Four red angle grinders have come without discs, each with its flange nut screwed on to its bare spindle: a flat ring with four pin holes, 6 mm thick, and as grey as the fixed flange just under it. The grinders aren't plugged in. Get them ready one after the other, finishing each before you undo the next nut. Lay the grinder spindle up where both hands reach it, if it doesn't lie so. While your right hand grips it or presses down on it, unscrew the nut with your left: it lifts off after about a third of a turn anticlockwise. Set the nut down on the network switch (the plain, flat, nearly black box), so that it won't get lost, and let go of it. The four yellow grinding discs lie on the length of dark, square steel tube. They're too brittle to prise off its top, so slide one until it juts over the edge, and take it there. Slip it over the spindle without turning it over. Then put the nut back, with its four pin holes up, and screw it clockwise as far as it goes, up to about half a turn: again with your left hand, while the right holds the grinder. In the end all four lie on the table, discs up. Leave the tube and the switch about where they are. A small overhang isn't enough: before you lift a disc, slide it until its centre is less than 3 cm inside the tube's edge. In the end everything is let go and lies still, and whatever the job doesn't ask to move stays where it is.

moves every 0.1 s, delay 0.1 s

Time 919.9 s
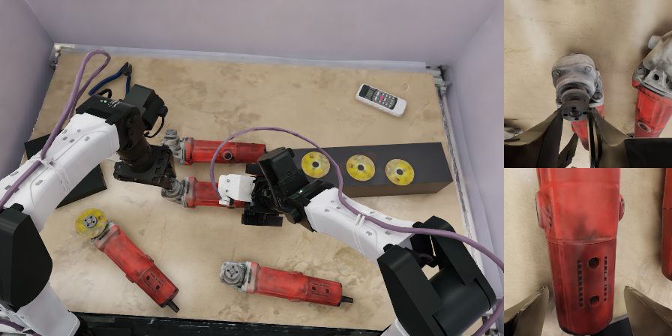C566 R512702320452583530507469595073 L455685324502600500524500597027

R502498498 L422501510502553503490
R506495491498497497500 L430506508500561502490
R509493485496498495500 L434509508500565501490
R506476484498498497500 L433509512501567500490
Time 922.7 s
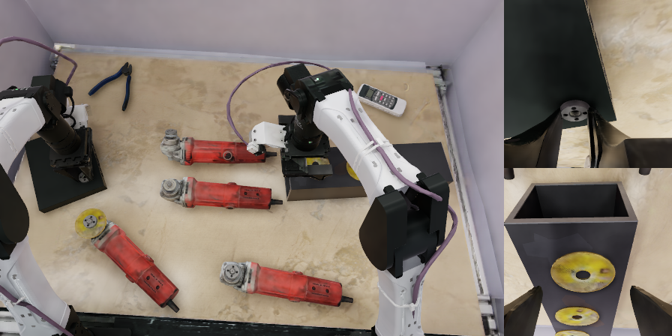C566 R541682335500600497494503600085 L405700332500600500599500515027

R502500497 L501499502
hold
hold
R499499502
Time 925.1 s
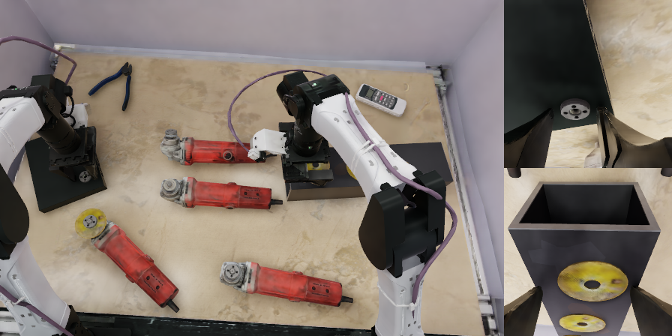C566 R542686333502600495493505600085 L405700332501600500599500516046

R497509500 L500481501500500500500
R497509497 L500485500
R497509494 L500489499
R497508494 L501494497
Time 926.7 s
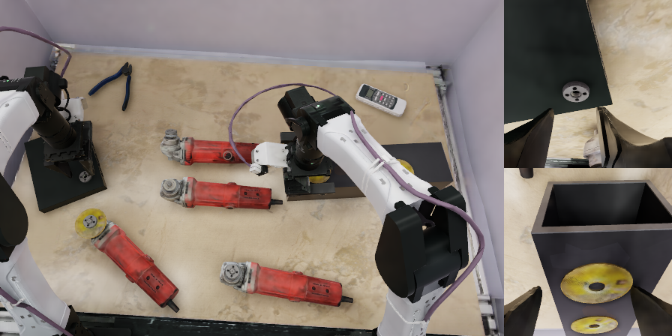C566 R543687328502600503492497600086 L405694332500600500599500516046

R499503474492501501500 L500502499
R499502474492501501500 L501502499
R499502474492501500500 L501502499
R498501476492501500500 L500502499
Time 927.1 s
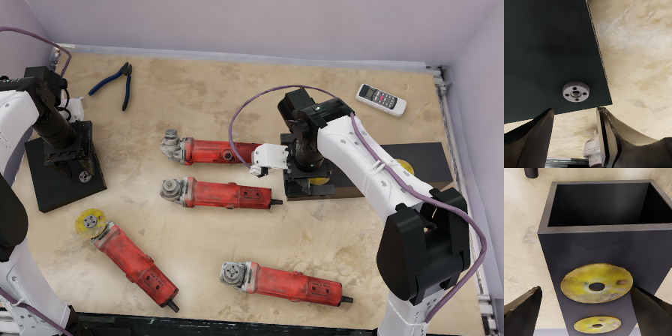C566 R543687327502600503493498600086 L405694332500600500599500516046

R498501481493501500500 L500502499
R499501481492501500500 L500502499
R500500481492500500500 L501502499
R500496483493500500500 L500502499
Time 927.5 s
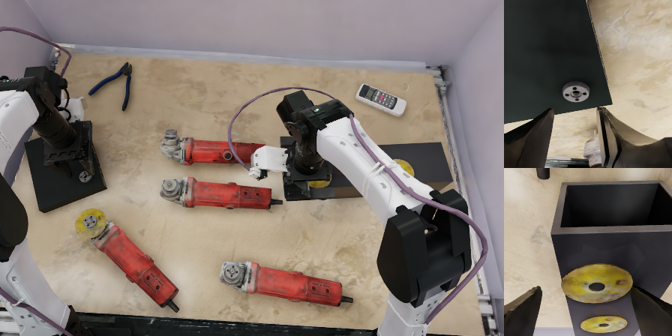C566 R543686325502600501493499600086 L405694332501600500599500516046

R500493484493500500500 L500502499
R497488498500500501500
R494482511506500502500
R492478517518501503500
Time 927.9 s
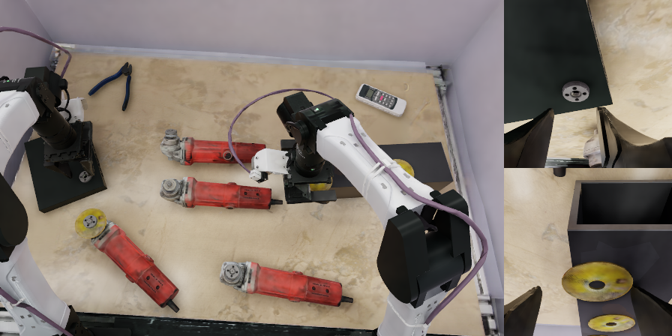C566 R543686323503600497494503600086 L405695332501600500599499516046

R490473519528501504500
R492474511537502504500
R492470509544503505500
R492472511549505506500
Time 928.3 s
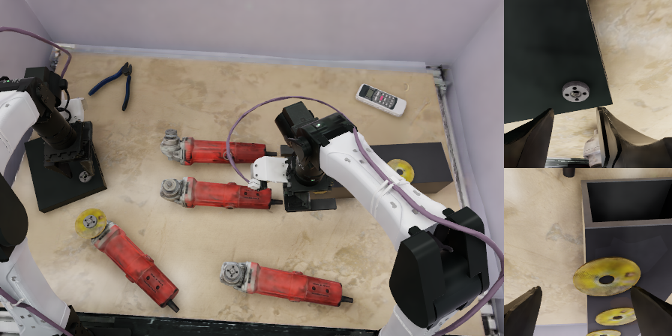C566 R543684317503599513493487599086 L405695332501600500599499516046

R491473515551507507500
R490478516552508508494
R490479514551508509494
R489477517551509511492
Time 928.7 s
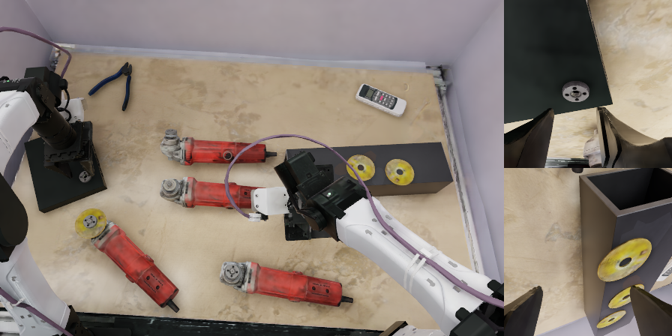C566 R543685310503587549492451587081 L405695332501600500599499516046

R489472520551510513500
R488472522548509514494
R489473519545509514500
R489470520542508515494
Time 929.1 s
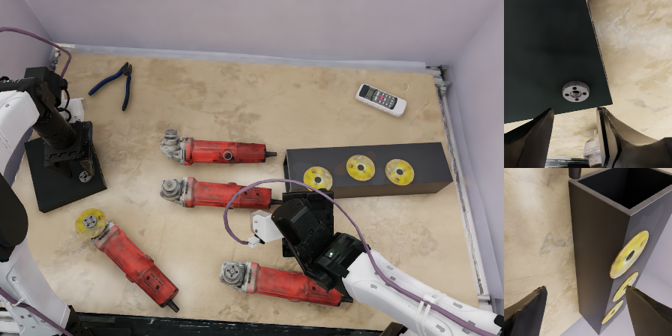C566 R543688308502570571493429570074 L405695332501600500599499516046

R489465522541509516500
R490464523539508515495
R491467520536506513500
R493472519532505511494
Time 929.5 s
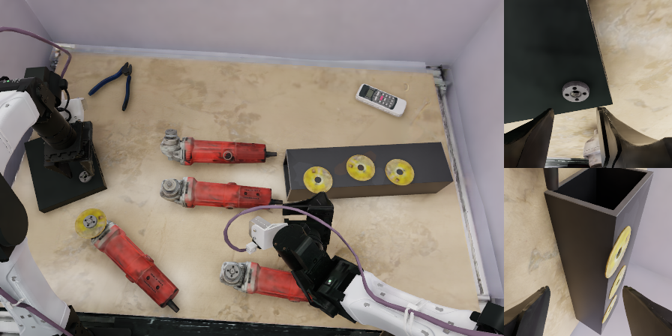C566 R541688310501550586498414550069 L405695332501600500599499516046

R495471518530505511500
R495475519526504508494
R496480517522503505500
R498482518517503503494
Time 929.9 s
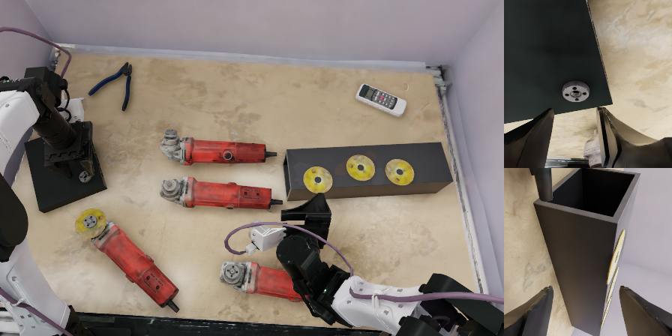C566 R541691312500538592496408538062 L405695332501600500599499516046

R500481520515504503495
R502477522514505505495
R503476522512506506500
R501475519511505506500
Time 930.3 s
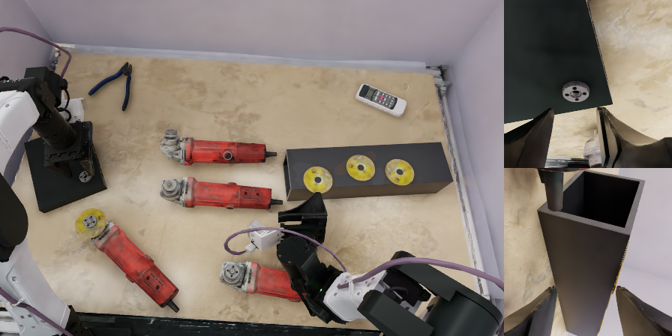C566 R542693315502535594492407535057 L405695332501600500599499516046

R497475516511504507500
R496476513510503507500
R496478512510503507500
R496478512510503507500
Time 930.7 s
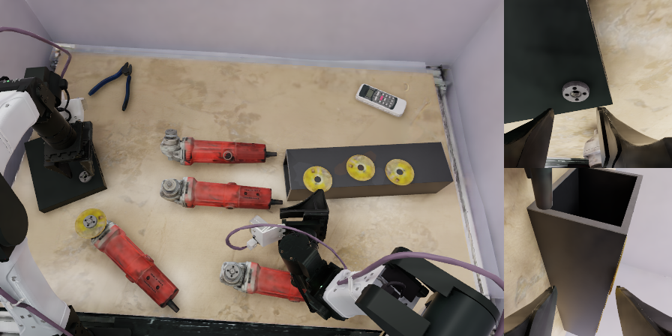C566 R542692315502534594493406535057 L405695332501600500599499516046

R496478512510503507500
R497480510509503507500
R499484507507503506500
R501488504505502504500
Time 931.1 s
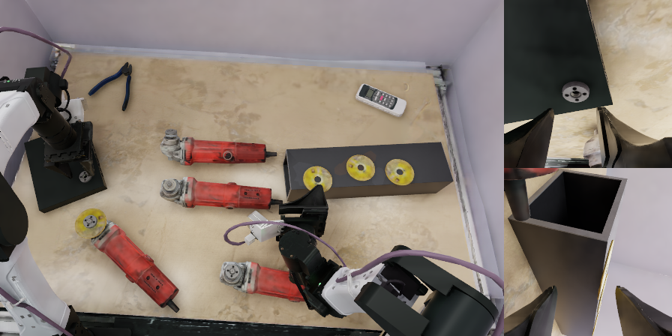C566 R541689318502530595496405530057 L405695332501600500599499516046

R501492502504502503500
R501495501502501502500
R500497500
hold
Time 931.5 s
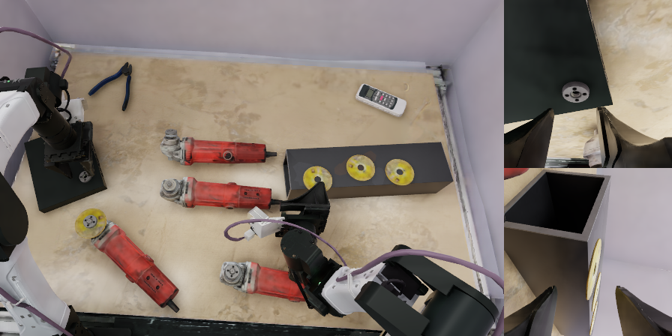C566 R541687319503526596499404526057 L405695332501600500599499516046

hold
hold
R500500502500500500469
R500500504500500500469
R501501505500500500478
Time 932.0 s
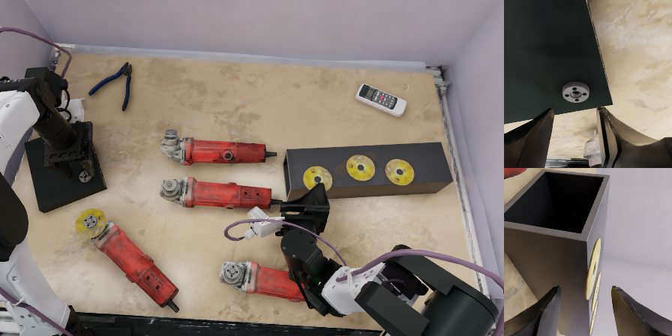C566 R541686319503526596499404526027 L405695332501600500599499516046

R502501505
R501502503499499499483
R499503502499498499483
R497503501499498499488
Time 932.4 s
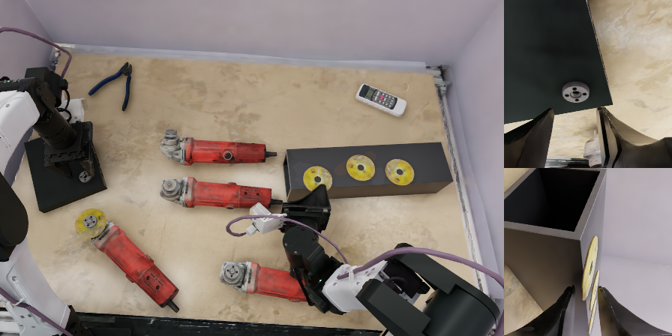C566 R543686320505526597500403526009 L405695332501600500599499516046

R496503501
R496503501
R496503501
R497503500
R497504500
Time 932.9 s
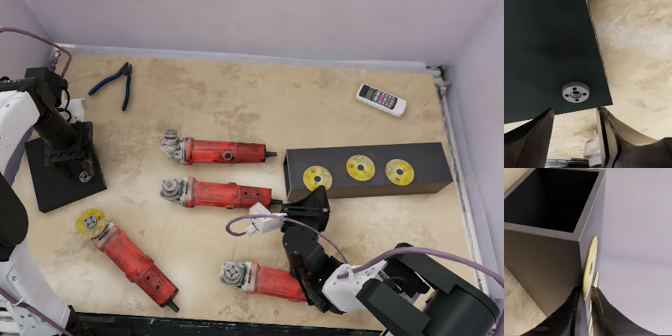C566 R543686320505526597499403526008 L405695332501600500599499516046

R499503499498498499491
R500502497497499498491
R501497496498499498495
R502494495498500498500
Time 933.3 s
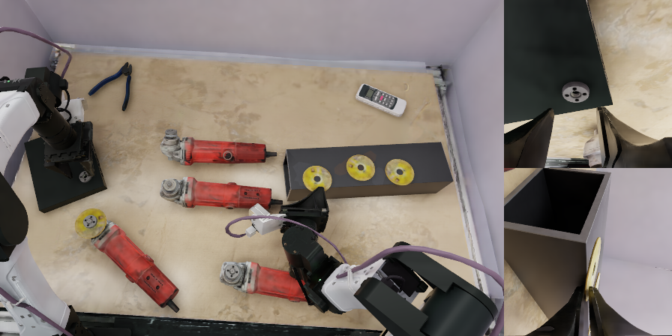C566 R542686320504526596498404527003 L405695332501600500599499516046

R501490494
R502489494498500499497
R503493493496500497498
R504497492495500495499
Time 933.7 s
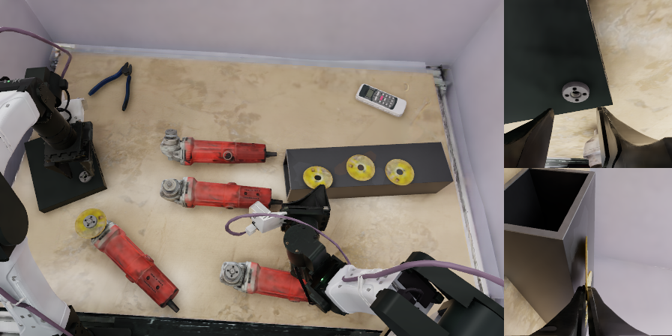C566 R543682319504527596498404527001 L405695332501600500599499516046

R487491494497498498499
R470482497500497502499
R445481497501490504499
R433483495501485505499
